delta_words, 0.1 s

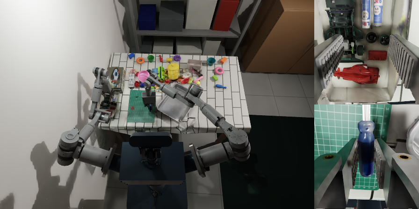R -81 1258 648, 0 100 0, 100 0 5, 16. L -413 1217 729, -1 100 1, 99 1 -10, 49. Camera 1321, -2 88 47, 100 2 0

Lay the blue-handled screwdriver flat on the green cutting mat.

R down 14 near 1 tipaway 0 close 6 L right 0 tipaway 0 open 1
